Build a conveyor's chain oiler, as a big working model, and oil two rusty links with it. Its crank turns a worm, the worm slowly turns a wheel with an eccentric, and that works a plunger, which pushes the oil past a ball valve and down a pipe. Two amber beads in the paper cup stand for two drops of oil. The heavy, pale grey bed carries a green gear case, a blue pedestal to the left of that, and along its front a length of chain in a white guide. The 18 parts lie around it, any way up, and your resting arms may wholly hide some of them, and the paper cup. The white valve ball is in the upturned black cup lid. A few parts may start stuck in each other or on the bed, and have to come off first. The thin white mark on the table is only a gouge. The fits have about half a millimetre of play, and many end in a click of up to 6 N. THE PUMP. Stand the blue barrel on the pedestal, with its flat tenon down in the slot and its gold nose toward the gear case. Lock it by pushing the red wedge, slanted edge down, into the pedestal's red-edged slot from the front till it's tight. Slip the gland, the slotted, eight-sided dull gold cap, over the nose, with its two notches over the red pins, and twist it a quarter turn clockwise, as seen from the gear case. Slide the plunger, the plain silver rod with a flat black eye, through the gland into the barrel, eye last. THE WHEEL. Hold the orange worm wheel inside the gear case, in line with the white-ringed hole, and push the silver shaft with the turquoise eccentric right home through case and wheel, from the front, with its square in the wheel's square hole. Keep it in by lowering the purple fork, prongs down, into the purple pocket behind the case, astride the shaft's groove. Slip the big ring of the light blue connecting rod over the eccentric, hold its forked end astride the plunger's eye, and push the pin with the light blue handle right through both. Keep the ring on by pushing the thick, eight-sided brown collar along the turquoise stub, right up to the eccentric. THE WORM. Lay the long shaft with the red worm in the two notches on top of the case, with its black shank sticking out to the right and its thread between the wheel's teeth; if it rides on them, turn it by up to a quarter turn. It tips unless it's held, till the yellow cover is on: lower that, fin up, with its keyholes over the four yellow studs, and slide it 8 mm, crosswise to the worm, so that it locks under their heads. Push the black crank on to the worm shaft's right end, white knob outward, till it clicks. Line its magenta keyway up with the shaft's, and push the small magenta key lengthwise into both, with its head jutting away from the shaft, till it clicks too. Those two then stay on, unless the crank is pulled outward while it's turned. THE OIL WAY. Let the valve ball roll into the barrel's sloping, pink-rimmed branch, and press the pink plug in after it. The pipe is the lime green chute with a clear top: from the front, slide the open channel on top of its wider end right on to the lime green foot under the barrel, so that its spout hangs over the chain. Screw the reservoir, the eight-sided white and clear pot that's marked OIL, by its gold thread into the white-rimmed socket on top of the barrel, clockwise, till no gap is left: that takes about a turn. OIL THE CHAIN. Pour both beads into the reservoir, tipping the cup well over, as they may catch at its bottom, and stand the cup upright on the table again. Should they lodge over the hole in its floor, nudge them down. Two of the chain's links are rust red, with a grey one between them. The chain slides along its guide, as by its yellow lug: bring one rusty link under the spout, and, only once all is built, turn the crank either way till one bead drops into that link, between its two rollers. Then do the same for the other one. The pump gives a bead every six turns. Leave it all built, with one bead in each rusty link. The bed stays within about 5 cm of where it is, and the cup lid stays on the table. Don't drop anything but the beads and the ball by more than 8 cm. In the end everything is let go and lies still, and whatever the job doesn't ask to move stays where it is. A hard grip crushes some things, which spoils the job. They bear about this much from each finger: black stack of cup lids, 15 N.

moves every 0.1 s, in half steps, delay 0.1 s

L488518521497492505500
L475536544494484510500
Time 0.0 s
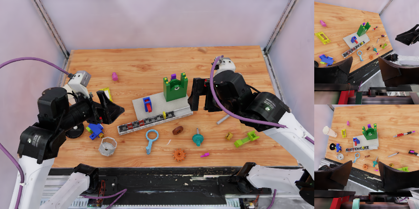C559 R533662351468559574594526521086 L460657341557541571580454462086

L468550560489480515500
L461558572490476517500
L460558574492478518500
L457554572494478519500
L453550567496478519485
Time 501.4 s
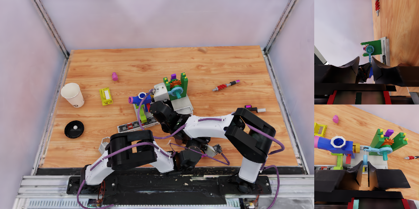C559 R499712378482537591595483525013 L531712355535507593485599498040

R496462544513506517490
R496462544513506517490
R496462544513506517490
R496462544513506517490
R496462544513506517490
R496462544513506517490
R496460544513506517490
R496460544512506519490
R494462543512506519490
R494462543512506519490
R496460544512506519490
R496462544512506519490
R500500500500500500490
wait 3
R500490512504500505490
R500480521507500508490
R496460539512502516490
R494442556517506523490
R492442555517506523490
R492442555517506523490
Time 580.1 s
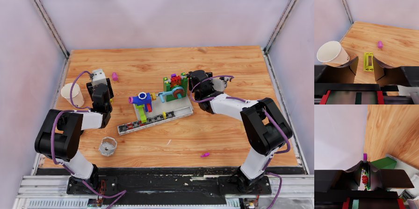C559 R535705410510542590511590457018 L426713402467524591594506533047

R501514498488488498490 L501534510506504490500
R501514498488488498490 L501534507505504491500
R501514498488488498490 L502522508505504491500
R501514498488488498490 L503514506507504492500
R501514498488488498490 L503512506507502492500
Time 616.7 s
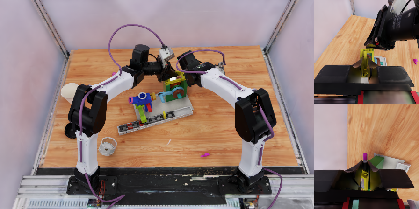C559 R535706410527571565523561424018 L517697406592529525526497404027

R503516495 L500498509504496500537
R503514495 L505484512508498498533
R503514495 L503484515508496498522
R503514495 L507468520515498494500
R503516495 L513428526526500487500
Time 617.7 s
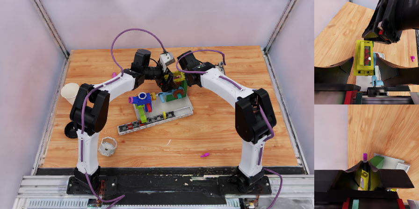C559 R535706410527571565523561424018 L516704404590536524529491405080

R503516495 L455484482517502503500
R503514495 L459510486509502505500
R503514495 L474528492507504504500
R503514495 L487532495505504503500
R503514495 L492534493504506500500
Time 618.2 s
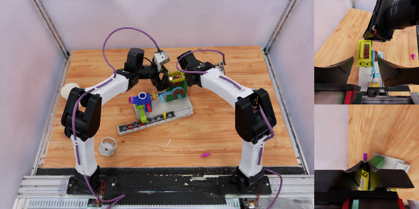C559 R535706410527571565523561424018 L510699402590535527530497405080

R503514495 L495524497504504500500
R503516495 L497516501507504499500
R503514495 L500512496505504498476
R503514495 L504514489505504498476
R503514495 L503514486504504500482
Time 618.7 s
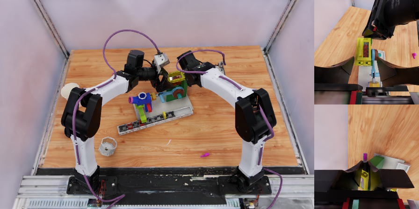C559 R535706410527571565523561424018 L510701402590535527530498405066

R503514495 L505514482503506499460
R503514495 L504510484500506500460
R503514495 L503508486503506499460
R503514495 L503506486503506499460
R503514495 L503508486503506499460
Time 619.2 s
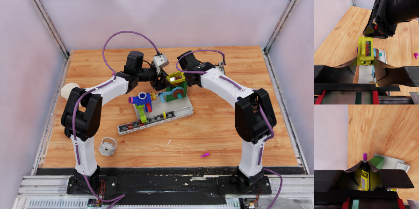C559 R535706410527571565523561424018 L509702402589535528530499405052

R503514495 L504508484
R503514495 L505510482
R503516495 L506512481
R503514495 L506514478
R503514495 L506514478498506503490
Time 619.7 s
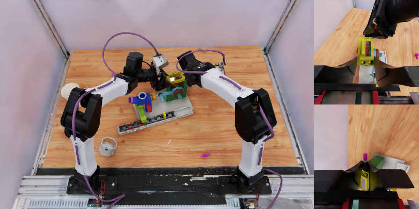C559 R535706410527571565523561424018 L509702402590533529531500405052

R503514495 L506514478498506503490
R503514495495496502490 L506514478495506504490
R503514495 L506514478495506504490
R503514495 L506514478495506504490
R503514495 L506514478495506504490
R503514495 L506514478495506504490
R503516495495496502490 L506514478495506504490
R503514495 L506514478495506504490
R503514495 L506514478495506504490
R503514495495496502490 L506514478495506504490
R503514495495496502490 L506514478495506504490
R503514495495496502490 L506514478495506504490
R503514495495496502490 L513512468492510502490
R503514495 L519510458489514499490
R503514495495496502490 L525514448485518498490
R503514495495496502490 L530516434481522496490
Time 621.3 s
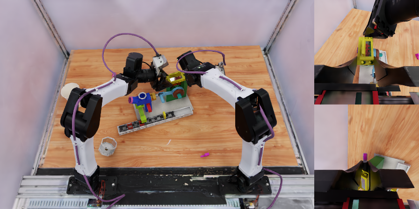C559 R535706410527571565523561424018 L509702402590532530531501405052

R503514495495496502490 L529516436481522496490
R503516495495496502490 L529514436481522496490
R503514495495496502490 L523512447485518498490
R503514495495496502490 L518510455487516499490
R503514495495496502490 L516508463488512500490
R503516495495496502490 L513508468491510500490
R503514495495496502490 L510506474491508500490
R503514495495496502490 L508506477493506501490
R503514495495496502490 L505504482495504502490
R503514495495496502490 L502502488497504501490
R503514495495496502490 L503502490
R503514495495496502490 L504502489
R503514495495496502490 L504502489
R503514495495496502490 L504502489
R503514495495496502490 L504502489
R503514495495496502490 L504502489
R503514495495496502490 L504502489
R503514495495496502490 L504502489
R503514495495496502490 L504502489
R503514495495496502490 L504502489
R503514495495496502490 L504502489
R503514495495496502490 L503502490
R503514495495496502490 L503502490
R503514495495496502490 L504502489
R503514495495496502490 L502502492497502501514
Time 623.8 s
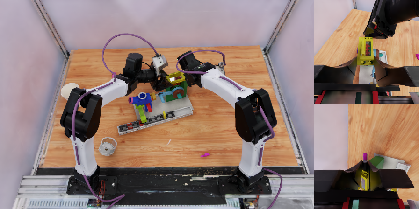C559 R535706410527571565523561424018 L509702402590532530531501405052

R503514495495496502490 L503500495498502499509
R503514495495496502490 L503500495498502499508
R503514495495496502490 L501498503
R503514495495496502490 L513496505
R503514495495496502490 L524494507
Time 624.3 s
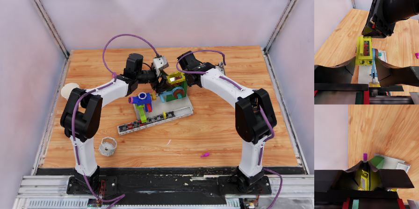C559 R535706410527571565523561424018 L510703401590532529530501405061

R503514495495496502490 L534492510
R503514495495496502490 L541490514
R503514495495496502490 L547492499497504498500
R503514495495496502490 L549494482493510496500
R503514495495496502490 L550500464488516493500
R503514495495496502490 L556502446484522491500
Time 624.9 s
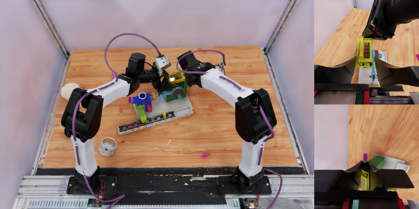C559 R535706410527571565523561424018 L511702401589534531532502405061

R503514495495496502490 L556504446483522493500
R503514495495496502490 L555504448484522491500
R503514495495496502490 L555504448483522493500
R503514495495496502490 L548502460486518492500
R503514495495496502490 L543500469490514494500
R503514495495496502490 L540498479492512493500
R503514495495496502490 L537498484492510493500
R503514495495496502490 L535496487494508494500
R503514495495496502490 L532496493496508495500
R503514495495496502490 L531494499497506494500
R503514495495496502490 L528494504498504495500
R503514495495496502490 L527494506498504495500
R503514495495496502490 L527494506498504495500
R503514495495496502490 L527494506498504495500
R503514495495496502490 L527492506498504495500
R503514495495496502490 L527494506498504495500
R503514495495496502490 L523494504
R503514495495496502490 L515498502
R503514495495496502490 L509498500
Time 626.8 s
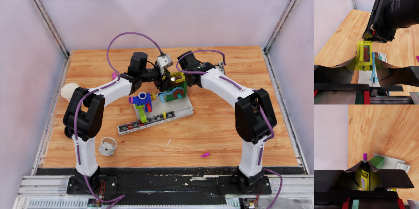C559 R535706410527571565523561424018 L514701402589533530531502405061

R503514495495496502490 L505500498
R503514495495496502490 L504500498
R503514495495496502490
R503514495495496502490
R503514495495496502490
R503514495495496502490
R502512497501498503490
R501510498509498505490
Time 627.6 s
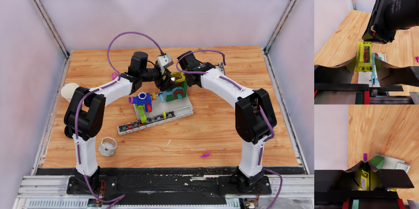C559 R535706410527571565522561424018 L514701402590532530531500405061

R502506501515498506490
R502504501518500505490
R502500504519500506490
R502498505520500505490
R502498505516500504490
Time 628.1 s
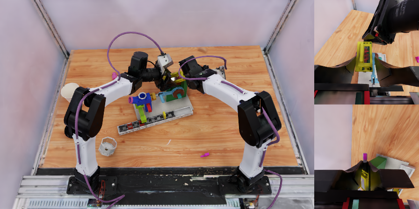C559 R535706410525565572520569431018 L514701402590532530531500405061

R502498505510500503490
hold
hold
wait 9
R501500503502500501515
R502500504500500500515
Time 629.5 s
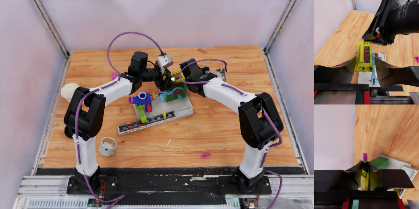C559 R535706410525562575520572434018 L514701402590532530531500405061

R502500504500500500514
R504488505
R514470496
R521462487
R536444470
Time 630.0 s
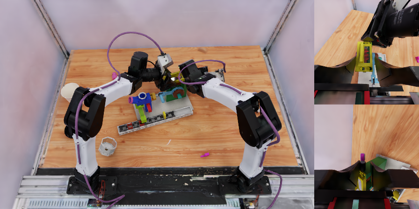C559 R534708410524563574521571433032 L514701402590532530531500405061

R550424452
R554424450
R571422469492508498468 L502498501500502500517
R582428493484510496468 L501494503500502500517
R582438505480512495479 L500494504503500499514
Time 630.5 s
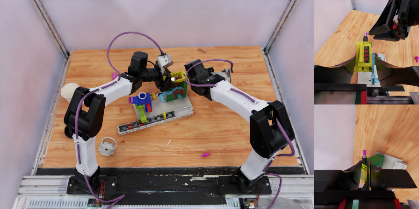C559 R539700403522564574521570432011 L514701401591532528530499405070

R589450509479512497500 L497492517505496503500
R591484498472510496500 L498492520507494504500
R599512492465512496500 L497490521507494504500
R605522488464512498540 L514490524505496512500
R601516488467512502540 L532490529502496517500
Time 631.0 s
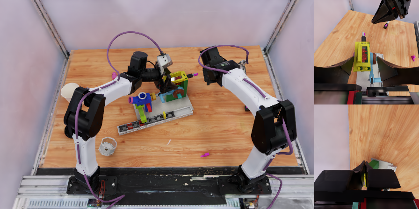C559 R556699404529576558516556419006 L514701401591532526528496404077

R594512484470512504540 L549492532501496523500
R591512480471512507531 L563496535508498527500
R589514477472512509527 L575498538514500528500
R588514474471512511516 L588502540521502528500
R586514470472512514500 L584510538530506519500
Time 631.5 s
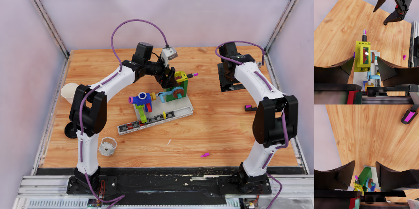C559 R571706400529587540508539408068 L515700402585548521533482407077

R582514468473512515500 L581518536540510511500
R576512467475512516500 L579524535545514502500
R574512462476514518500 L579522535545516498500
R575512460477516521500 L577520534544516495500
R567506462479514520500 L577520534544516495500
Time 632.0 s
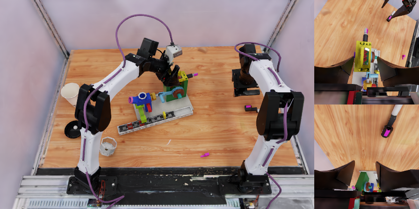C559 R585714394522595521497522402068 L516700402580556521536482409077

R565510458478516522500 L578520533544516495479
R558512459480514523500 L580520529544516495479
R554510462483514522500 L586520523542518494484
R545512466487514518500 L583518515540520495460
R535512471492510514500 L584512506538522494460
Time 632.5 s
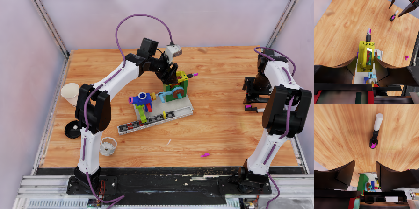C559 R597721387509599506486508401068 L515700404579557524538485409055

R523512476494508510500 L580514509538520494460
R518516476492508509500 L578510505538522494460
R516518479493508508500 L573510505538520494460
R521514482494508506500 L572510506536520493490
R521512482495508504500 L572510506536520493490
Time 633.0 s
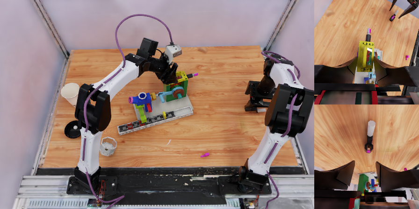C559 R599725384502600502482503402068 L515700404579556524538486408053

R521510487495508504500 L572510506535518495490
R520510486495508504500 L572510506532516495490
R520508486496506502500 L570512505531516494490
R517504487496506502500 L570510505531514494490
R516498488497506501500 L570510505531514494490
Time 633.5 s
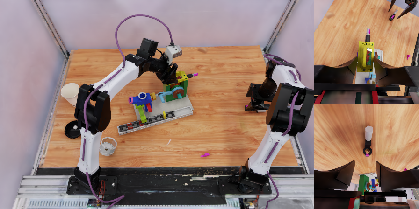C559 R601728383499600501481501402068 L515700404580556523536487407052

R514496492498506499500 L570512505531514494490
R514494492498506499500 L570512505531514494490
R515494490497506498500 L570510505531514494490
R513494489497506498500 L570510505531514494490
R512494491 L570510505529514493490
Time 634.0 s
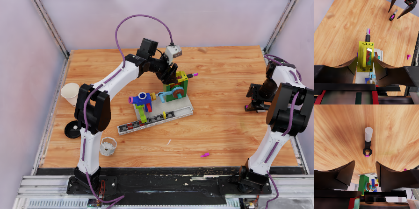C559 R601728383499600501480501402068 L515700404580556523535488407052

R509494492 L570512505529514493490
R507494492 L570512505529514493490
R503494495 L570510505529514493490
R503494499 L570510505529514493490
R503494502 L570510505529514493490
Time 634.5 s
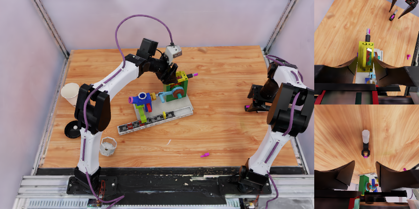C559 R602728381499600499479499402068 L515700404580556523535488407052

R502494504 L570510505529514493490
R502494505 L570510505531514494490
R502494505 L570510505529514493490
R502494505 L570512505529514493490
R502494505 L570512505529514493490
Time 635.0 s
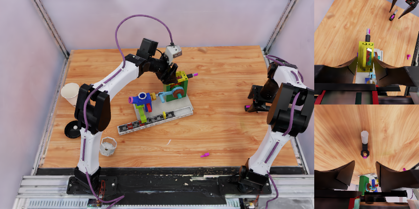C559 R602728381499600498478498402068 L515700404580556523535488407052

R502494505 L570510505529514493490
R502494505 L570512505529514493490
R500500500500500500500 L500500500500500500490
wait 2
L505502498
R502518501500500500480 L505500498502502501529
R503538499502502501480 L505502498502502501529
R503546499502502501485 L505500498502502501527
R502556497 L485506510502494505500
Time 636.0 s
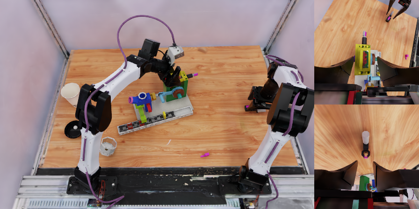C559 R603729381500600500478500402049 L519700402582553519531487406079

R499556493 L468506521501488507500
R500558496 L469506519501488507500
R498558492495500504500 L485504519504492509500
R497556489494500503500 L495504520506494510500
R497546489494500503500 L509504521510498510500
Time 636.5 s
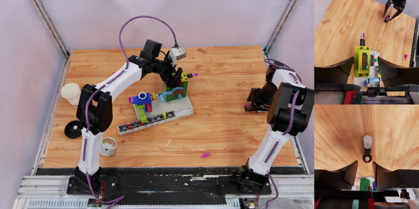C559 R603733382501600502478502403049 L520700402582553519530488405080

R496538486494500503500 L519504520512500511500
R496536486493500505500 L522508517514502512500
R495534484493500505500 L528508511514504512500
R495534484493500505500 L521506507512504511500
R495532484493500505460 L518506508512502511500
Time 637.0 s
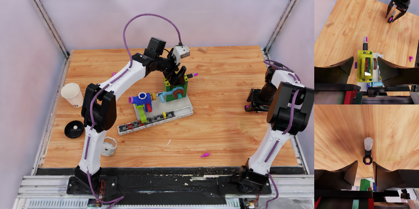C559 R603735382501600502478502403049 L524700405581554521530493405080

R494530485493500505460 L513504510510502510500
R494520490495500504463 L515504511510502510500
R495516493496500502472 L512504507508502509500
R496516491496498502472 L505510503507500508500
R494516490495498502472 L499516502505498507500
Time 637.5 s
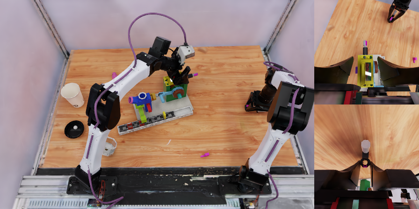C559 R603737382499600501477501403029 L527700406581555522527498404080

R494516490 L498518503505498507500
R494516490 L498524503505498507500
R494516490 L498524503505498507500
R494516490 L499522502503500506500
R494516490 L497522501503500506500
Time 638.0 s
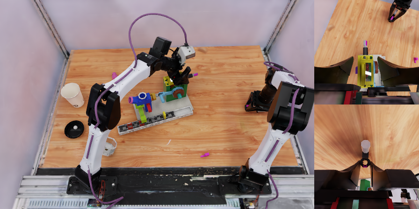C559 R603737382499600501477501403029 L527700406580555522528499404080

R494516490 L497522501503500506500
R494516490 L498522499503500506500
R494516490 L500522500503500506500
R494516490 L500520500
R494516490 L500512500
R494516490 L499508502
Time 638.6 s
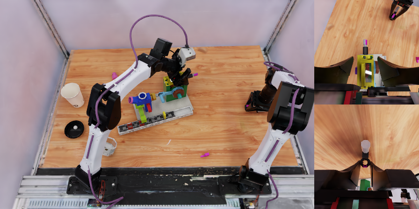C559 R603737382499600501477501403029 L527702406579557523527500404080

R494516490
R494516490
R494516490
R494516490
R494516490
R494516490
R494500490 L488482500499498497500
R494486490 L478466499
R494470490 L469450498500498496500
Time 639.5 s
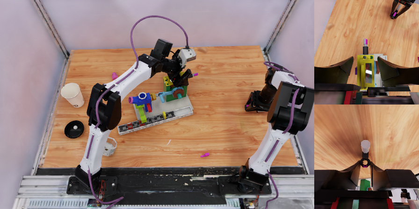C559 R603737382499600501477501403029 L527703406578558523528501404080

R496456491 L466432495501500494500
R485432506502494504490 L461422492500500491500
R479406525510490506490 L461410487503502490500
R473388547519488506490 L468404484504502489500
R460390562530482512490 L477418480503504490500
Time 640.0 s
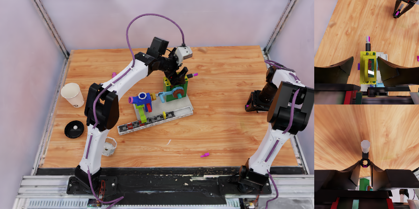C559 R603733381497600498477497403029 L523700408578557524529501404080

R440400570534476517490 L484436479501504494500
R436416560532474516490 L488452481500504496500
R429420568538470519490 L487458483
R427424576543468522490 L489456487
R440430570540474518490 L489454487501502494500
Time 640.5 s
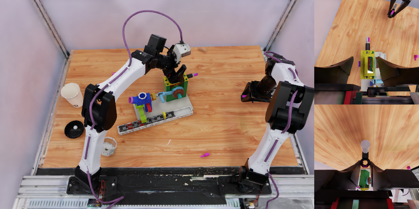C559 R595725389488599508486507401029 L522697407579556524529501404080

R432430579545470518490 L490456490501502494500
R427432585548468520490 L492462493
R438438573542472515490 L496476495
R432440576546470517490
R425442575546466519490 L503510499
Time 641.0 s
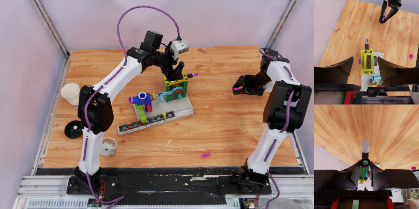C559 R586721398475594522496522402029 L520690405581553524528501404080

R415438578552462522490 L502512501
R403436578555458524490 L503510502
R398428575559456526490 L503510502
R396424570559454526490 L502510504
R391424558559454526490 L502510504
